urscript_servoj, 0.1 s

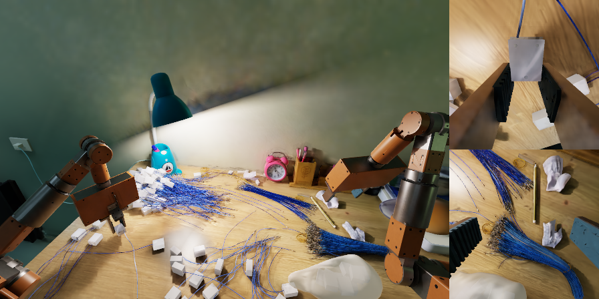R joints 157 -82 -83 -92 7 139 -15, 547 -347 158, 37 7 -93, 18 -98 -1, 88. L joints -140 -75 126 -93 -45 123 90, 541 342 42, 0 0 -100, -72 69 0, 24. Torso joints 0. Base. Camera 51 3 574, 88 0 -47, 0 -100 0
servoj([2.7459, -1.4330, -1.4511, -1.6067, 0.1268, 2.4210, -0.2561]) # right
rq_move(0) # right
servoj([-2.4368, -1.3079, 2.1982, -1.6265, -0.7800, 2.1535, 1.5646]) # left
rq_move(186) # left
set_torso([0.000])
set_base([0.000, 0.000, 0.0000])

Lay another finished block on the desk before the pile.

servoj([-2.4343, -1.2841, 2.2173, -1.6552, -0.8128, 2.1467, 1.6785]) # left
rq_move(217) # left
set_base([0.000, 0.000, -0.0005])
